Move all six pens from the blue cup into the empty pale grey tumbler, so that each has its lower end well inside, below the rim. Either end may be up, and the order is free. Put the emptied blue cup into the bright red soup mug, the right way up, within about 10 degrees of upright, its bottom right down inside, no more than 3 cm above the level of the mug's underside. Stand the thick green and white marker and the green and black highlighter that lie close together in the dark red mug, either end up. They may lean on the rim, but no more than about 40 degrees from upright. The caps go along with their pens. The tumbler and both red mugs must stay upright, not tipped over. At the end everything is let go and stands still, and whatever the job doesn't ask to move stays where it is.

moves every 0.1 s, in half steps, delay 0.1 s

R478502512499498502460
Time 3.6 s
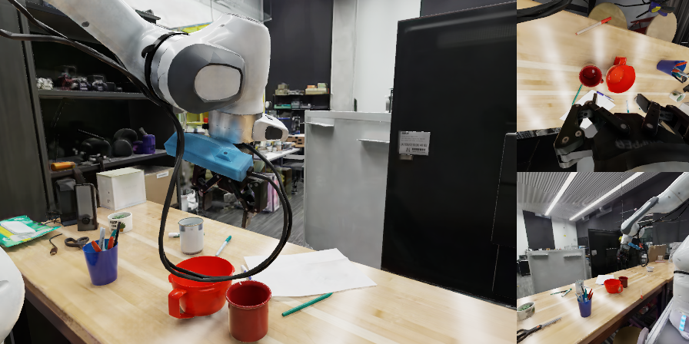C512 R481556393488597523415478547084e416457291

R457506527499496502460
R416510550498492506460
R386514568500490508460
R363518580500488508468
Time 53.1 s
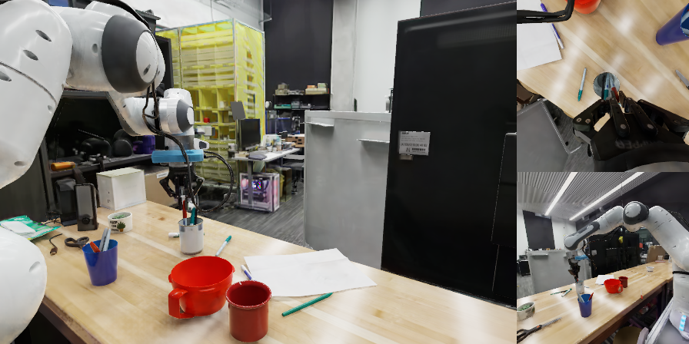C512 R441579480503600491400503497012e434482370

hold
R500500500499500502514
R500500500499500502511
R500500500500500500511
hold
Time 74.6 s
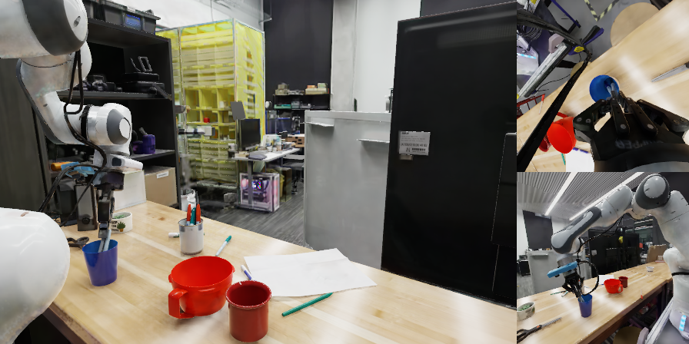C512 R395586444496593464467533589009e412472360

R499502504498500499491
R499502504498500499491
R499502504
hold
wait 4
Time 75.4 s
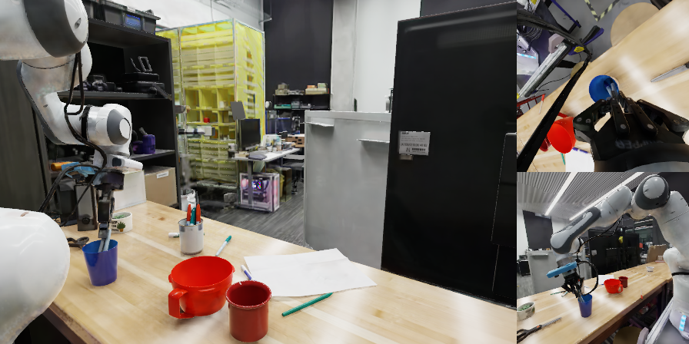C512 R395586445496593463467533588009e412473361

hold
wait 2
R503482503
R504462507
R509432513
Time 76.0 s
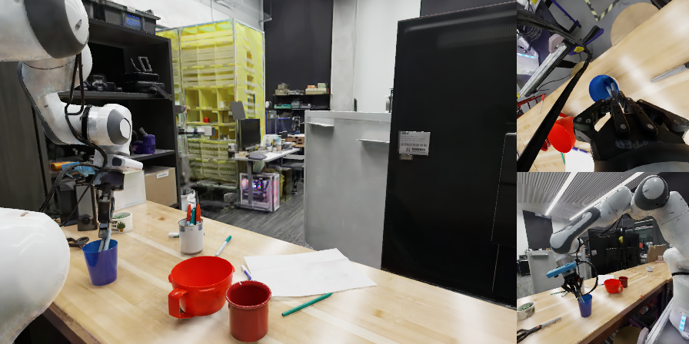C512 R395586445496593463467533588009e412473361

R509408517
R508372515504492499491
R505344510506482500491
R527338514512466502491
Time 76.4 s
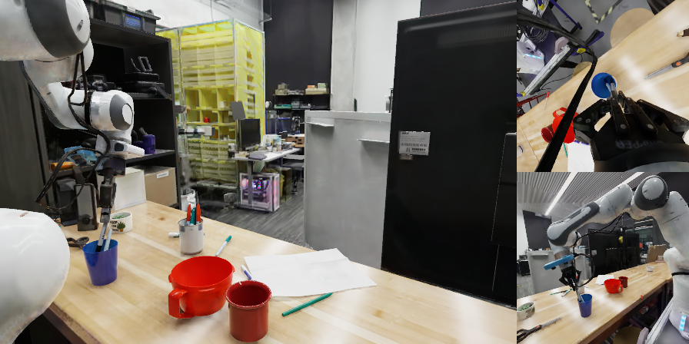C512 R395572449495593464465533588009e413472360

R550344521516454503491
R587378538516444503491
R612410552516440503491
R631448566516438503491
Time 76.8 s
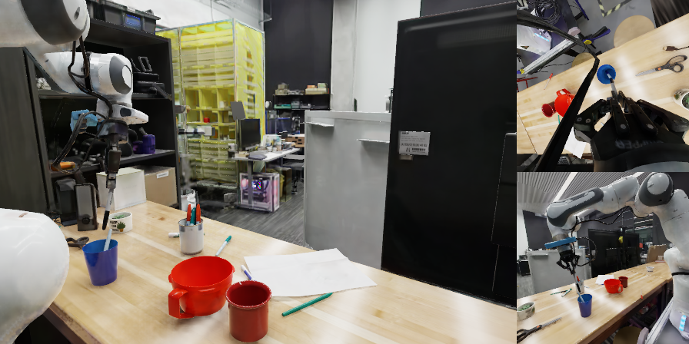C512 R404552456501596472443523579009e416469357

R637472572516438503491
R637488579516438503491
R636498589518438503491
R627500586518440501491
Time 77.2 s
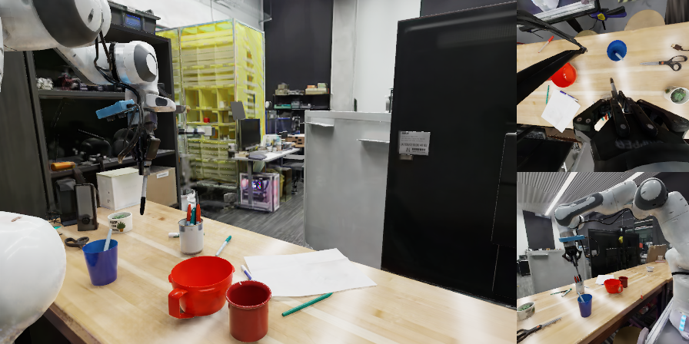C512 R424549465504598480421515559009e421471360

R619498584518444501491
R591496567515456500491
R567492554513466498491
R537490536509478497491
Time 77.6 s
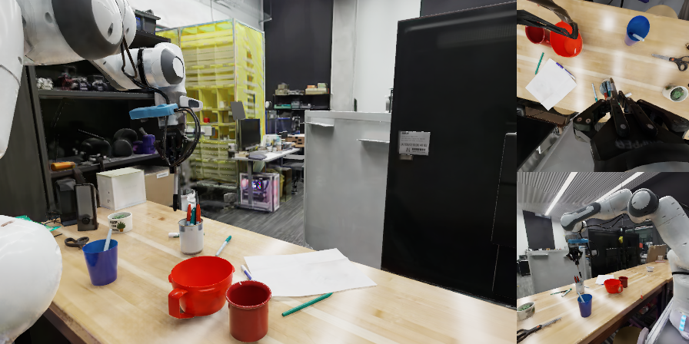C512 R440550474504599487409509541009e425474364

R515490525507486496491
R505490518506492495491
R502490513506494495491
R505490510506496495491
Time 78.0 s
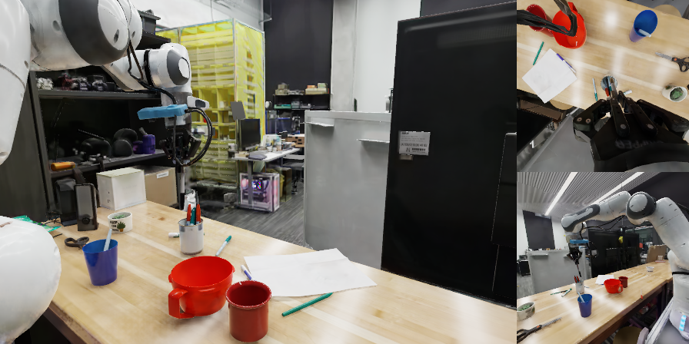C512 R441550476504599488407508537009e426476365

R506490508506496495491
R507492506504496495491
R503494503
R502496501
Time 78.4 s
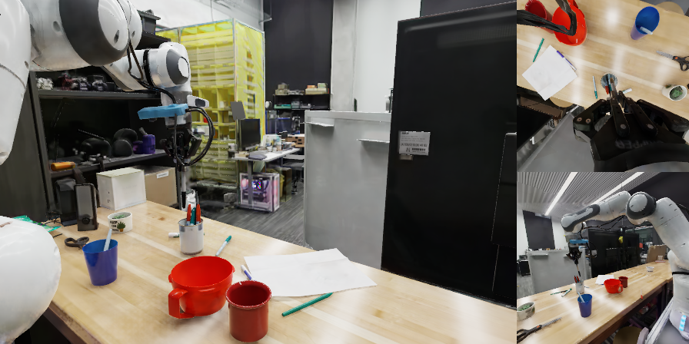C512 R442549478506599490407509535009e426476365

R501496498
R499498496
R499498496
R499498496
R499498496
R499498496
R499498496
R499500496
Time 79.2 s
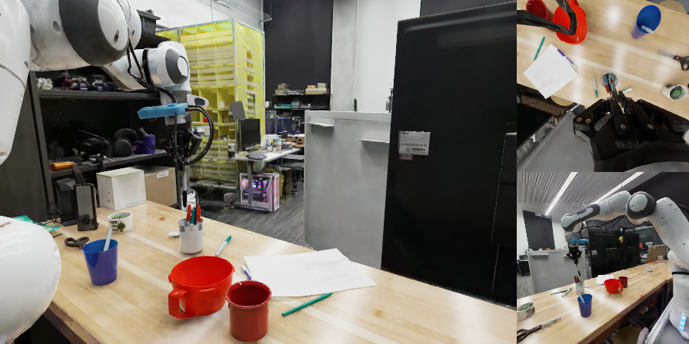C512 R442548478507599491407510535009e425475365

R499500496
R499502496
R501502496
R499524498
R496546499
R493584502498500499491
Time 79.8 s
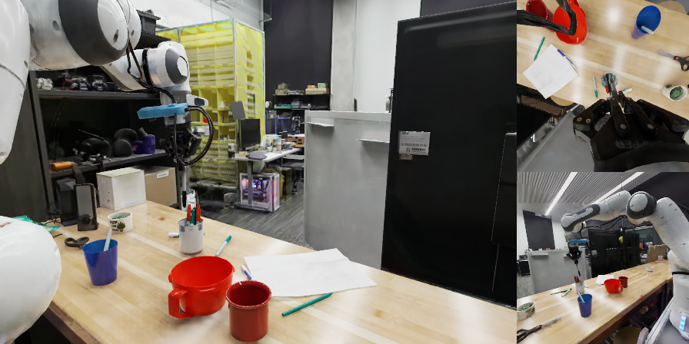C512 R442550478507599490407510535009e425476365

R491616508496502499491
R493626510
R496626513496502499491
R498608512
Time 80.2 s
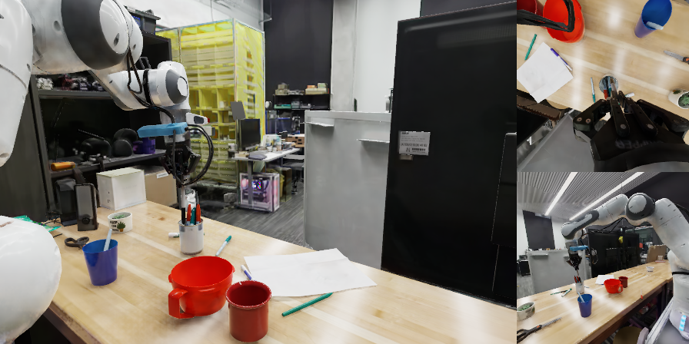C512 R441566477507599488406511533009e425477367

R500588513
R500570513
R498558512
R499538510
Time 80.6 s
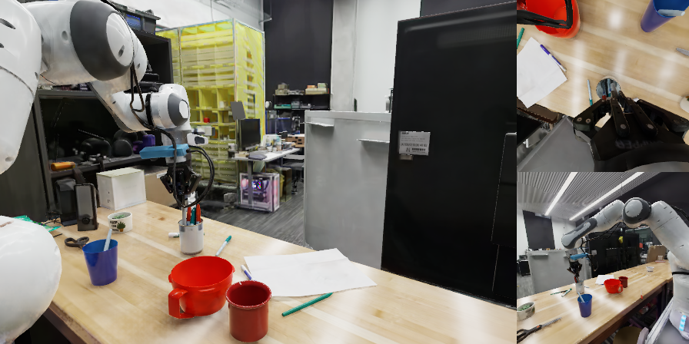C512 R441578477507599487406511533009e425480370

R499524510
R499514510
R498508512
R498508512
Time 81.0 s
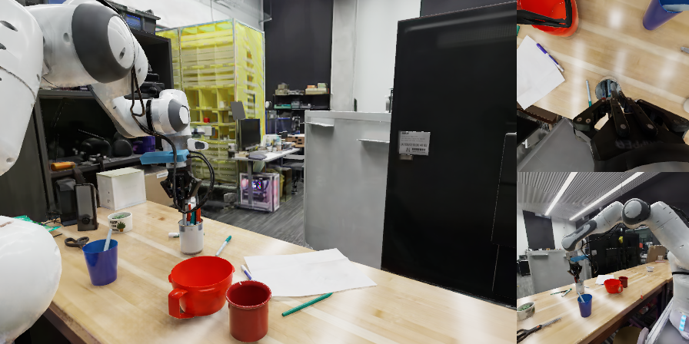C512 R441580477507599487406511533009e425481371

R499508510
R500508508
R502506509
R502502507
